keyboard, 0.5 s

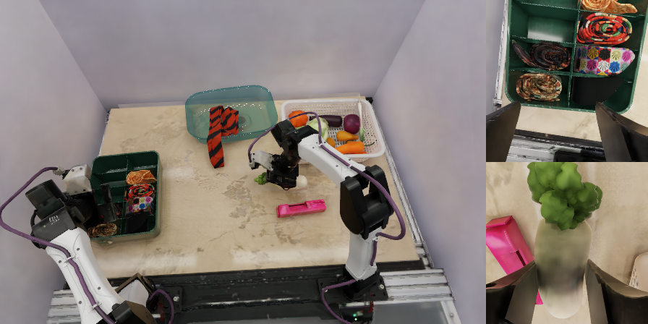R 133 885 447, -25 97 -2, 9 4 99, 49. L -417 770 292, -14 78 61, 97 -1 23, 86. Camera 961, -1 86 51, 100 1 0

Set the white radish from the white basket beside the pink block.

R> f28 s3 x14
